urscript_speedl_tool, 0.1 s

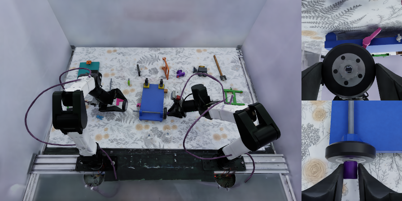R 90 871 436, -91 40 7, 9 2 100, 17. L -157 863 477, 52 85 -3, 15 -6 99, 63. Camera 937, -1 86 50, 100 1 0

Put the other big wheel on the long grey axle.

speedl(in_tool([0.000, 0.000, 0.000, 0.00, 0.00, 0.00]), a=5) # right
rq_move(255) # right
speedl(in_tool([-0.017, -0.010, 0.032, 0.05, -0.02, -0.08]), a=5) # left
rq_move(191) # left
